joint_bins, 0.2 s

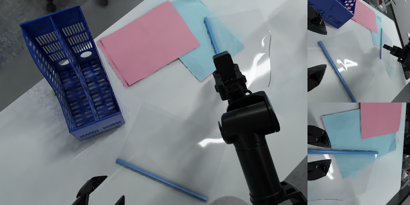R joints -4 -1 -1 -113 22 68 5, 506 -352 58, 65 -32 -69, -10 -94 33, 26. L joints 46 43 3 -146 -6 21 -35, 270 110 145, 44 -68 -58, -90 -34 -29, 65. Camera 198 23 1006, 28 -11 -95, -36 -93 0

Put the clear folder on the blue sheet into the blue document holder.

122 131 130 142 130 126 118 70 82 145 76 132 97 142 113 70
